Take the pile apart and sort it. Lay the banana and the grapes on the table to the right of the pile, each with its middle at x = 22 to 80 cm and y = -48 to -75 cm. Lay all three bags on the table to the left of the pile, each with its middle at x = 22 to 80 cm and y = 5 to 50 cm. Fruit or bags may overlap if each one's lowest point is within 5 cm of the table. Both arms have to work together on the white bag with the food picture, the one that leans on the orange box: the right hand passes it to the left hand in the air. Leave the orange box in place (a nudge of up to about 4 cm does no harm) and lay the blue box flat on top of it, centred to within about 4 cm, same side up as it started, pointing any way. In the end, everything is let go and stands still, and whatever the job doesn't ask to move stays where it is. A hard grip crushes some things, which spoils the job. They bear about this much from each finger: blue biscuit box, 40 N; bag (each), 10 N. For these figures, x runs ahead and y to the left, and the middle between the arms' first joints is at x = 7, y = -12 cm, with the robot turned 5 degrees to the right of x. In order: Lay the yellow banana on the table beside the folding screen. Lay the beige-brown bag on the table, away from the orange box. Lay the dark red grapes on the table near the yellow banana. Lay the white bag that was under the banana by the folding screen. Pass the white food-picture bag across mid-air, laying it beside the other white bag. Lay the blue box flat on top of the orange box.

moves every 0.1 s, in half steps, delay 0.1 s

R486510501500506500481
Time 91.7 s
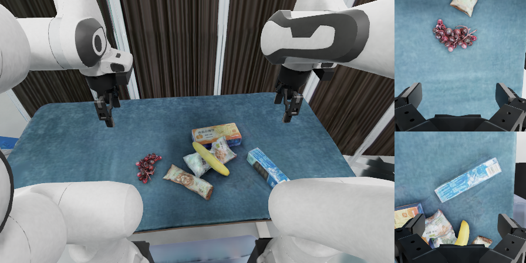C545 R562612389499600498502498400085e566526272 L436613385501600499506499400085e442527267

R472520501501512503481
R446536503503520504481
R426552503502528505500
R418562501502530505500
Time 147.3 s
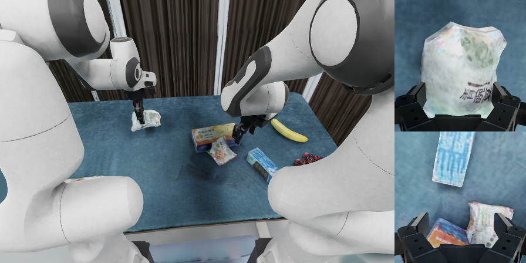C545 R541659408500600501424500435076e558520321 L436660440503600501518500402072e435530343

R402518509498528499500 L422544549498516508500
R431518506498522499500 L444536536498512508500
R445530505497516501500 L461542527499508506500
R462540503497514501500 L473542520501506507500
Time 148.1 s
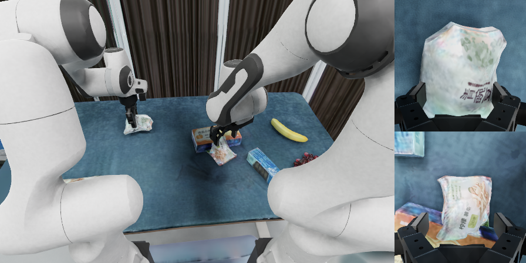C545 R525667410499600500415499447076e561523334 L427674446504600499512499401072e430538354

R487524500499506497500 L481514510501504507500
R493522501 L483510511502504508500
R496522498 L484510509502504508500
R496524498 L485512508502504508500
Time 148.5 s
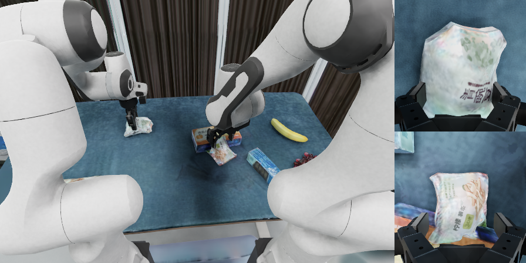C545 R523669410499600500415499448076e562525338 L427677447504600500512499401072e429540357

R497524496 L486512506501504507500
R497520496 L486508506500504509500
R496514498 L485502508500504509500
R498510499 L486496509502504508500
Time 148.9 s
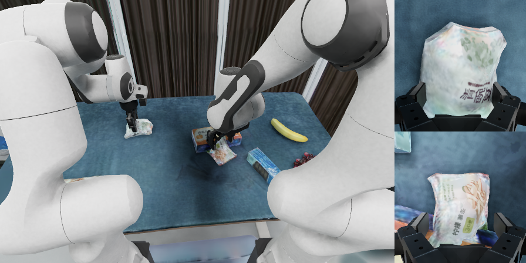C545 R523672410499600500415499448076e562526340 L427679446504600499512499401072e429541358

R498506499 L486492509502504508500
R499504497 L486492509502504508500
R499504497 L487494507501504507500
R499504497 L490494506501502507500
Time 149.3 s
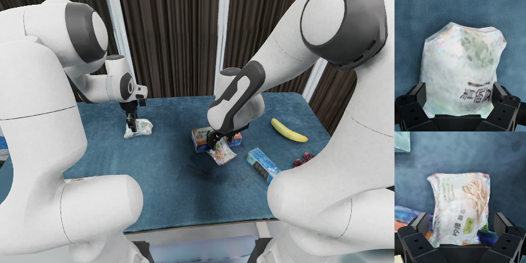C545 R523672410499600500414500449076e562526341 L426679447502600500510499401072e428541358

L494494503
L497496501
hold
hold
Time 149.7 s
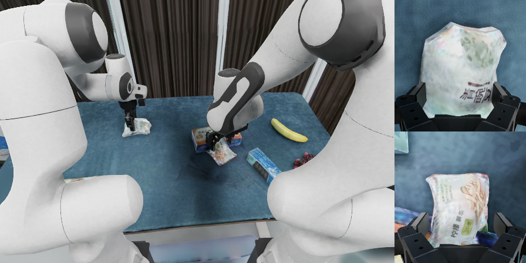C545 R523673409500600500414500449076e562526341 L425679448501600500509500400072e428541358

hold
hold
hold
hold
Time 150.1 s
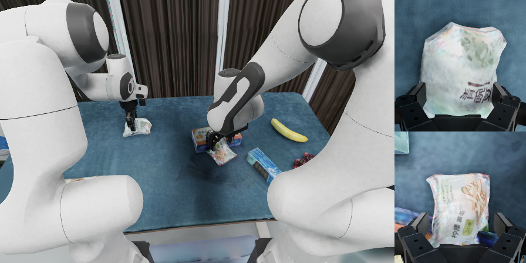C545 R523673410500600500414500449076e562526341 L425679448500600500510500401072e429541358

hold
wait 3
R498510499 L501498498500500500513
R499520497 L501498498500500500513
R499530497 L501498498500500500512
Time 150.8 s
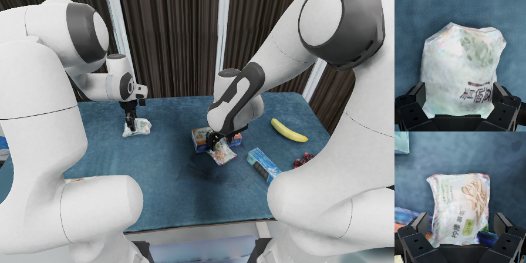C545 R523673409501600500414501449076e562527342 L425679448500600500510500401085e429541358

R498536499
R496538498 L501484498
R496534500 L501470498
R495522502 L501440498
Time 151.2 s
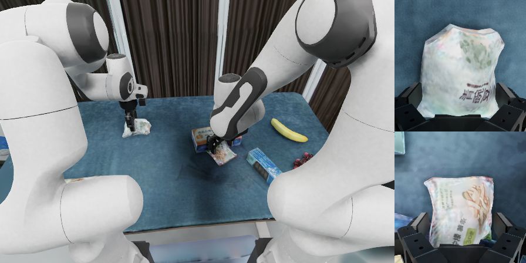C545 R524679409501600500414500449076e563529346 L425678448500600500510500401085e429540357

R495512502 L503416499
R495502504 L505420498
R496498503 L508412498
R498496504 L512412495
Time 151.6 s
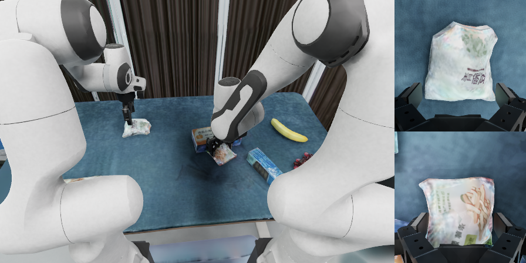C545 R523681409500600499414500449076e563530348 L424668448498600500510500401085e430536353

R499496502 L513428493501500494500
L514440494499500493500
L516450495500498491500
R500496500500500500470 L515472497500498491500
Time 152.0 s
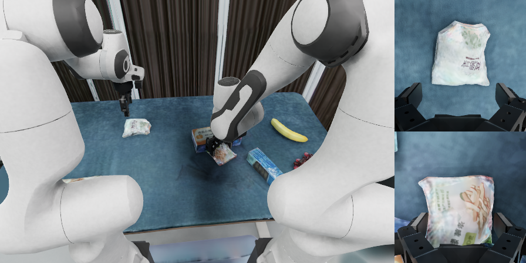C545 R523681409500600500414500449076e563530348 L423655448496600500510500401085e432532347

R502496501500500500470 L516486500501500489500
R502496501500500500470 L516498500501500489500
R503498499500500500486 L517504498499500488500
L517504498498500490500
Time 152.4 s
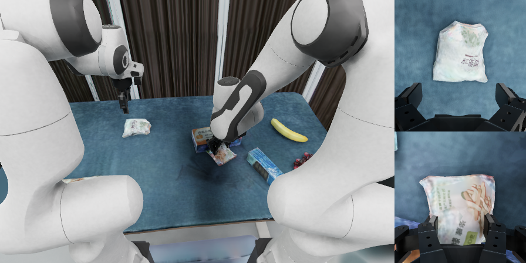C545 R523680409500600500414500449046e563530348 L423653448496600500511501401085e433531345

L517504498498500490500
L513504500500502491500
L506504501501502494500
hold
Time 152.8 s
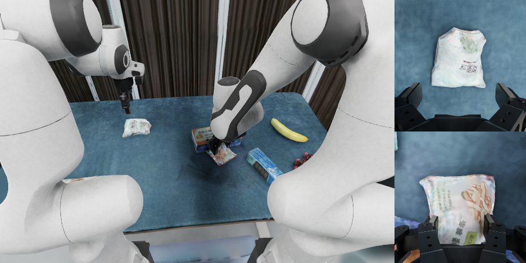C545 R523680409500600500414500449046e563530348 L425653447499600500511500401085e433531345

L497504501
L497504501
R501486498 L502504501
R501474498 L502504501
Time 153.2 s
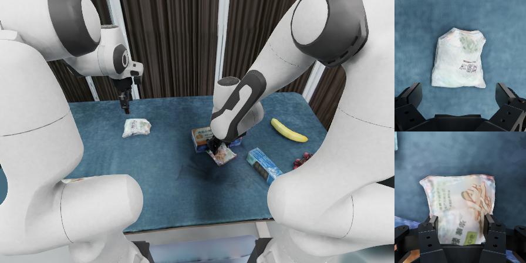C545 R523680409500600500414500449046e562530348 L425653447500600500511500401085e432531345

R501450498 L502504501
R504430497 L502504501
R506436497
R510434494
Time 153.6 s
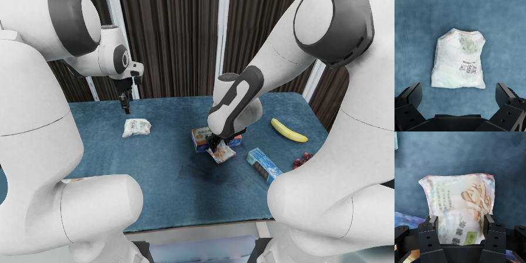C545 R521675410499600499413499450046e562528344 L425653447500600500510500401085e432531345

R512440490
R511446488
R511452488
R511458488
